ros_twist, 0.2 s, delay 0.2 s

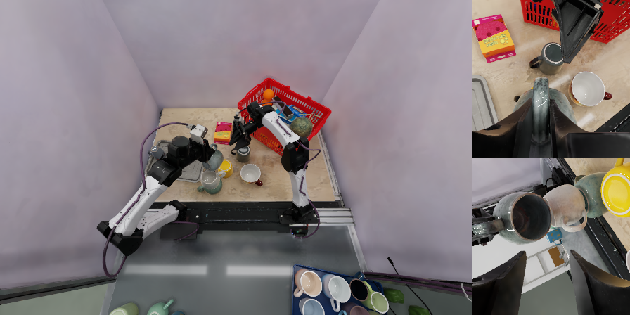R 306 29 240, -35 84 -41, 5 -42 -90, 52. L 243 128 301, 73 -55 -40, -52 -83 19, 17. Camera -164 18 969, 48 0 -88, -1 -100 0

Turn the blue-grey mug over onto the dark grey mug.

right_twist: {linear: {x: -0.001, y: 0.005, z: -0.005}, angular: {x: -0.03, y: 0.10, z: -0.03}}
right_gripper: {position: 0.052}
left_twist: {linear: {x: -0.012, y: -0.012, z: 0.000}, angular: {x: 0.02, y: -0.06, z: -0.07}}
left_gripper: {position: 0.000}
